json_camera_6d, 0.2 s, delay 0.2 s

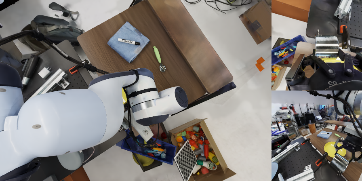R -29 123 818, -51 30 81, -64 -76 -12, 70. Camera 906, 0 -14 -99
{"arm": {"position": [-0.029, 0.123, 0.818], "rotation": [-0.574, 0.578, -0.579, -0.642, -0.757, -0.120], "gripper": 0.070}}

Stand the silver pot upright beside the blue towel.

{"arm": {"position": [-0.030, 0.123, 0.812], "rotation": [-0.575, 0.577, -0.580, -0.642, -0.758, -0.118], "gripper": 0.029}}
